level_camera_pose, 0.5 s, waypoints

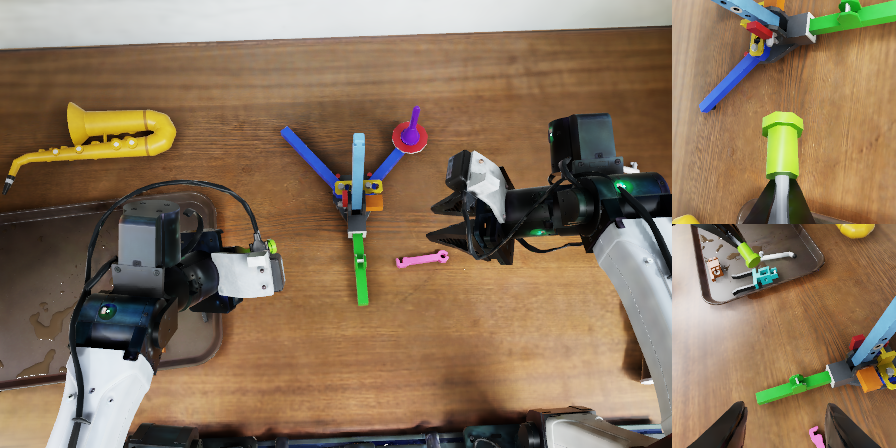R 130 651 253, -83 55 13, 23 12 97, 38. L -124 711 231, 44 74 52, 15 51 -85, 6. Camera 890, 0 93 36, 100 0 0
R532663313417555513523512597038 L469678308544574552515551415006

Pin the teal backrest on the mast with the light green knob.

R521663314412547494497506600038 L484673307564556552516557419000
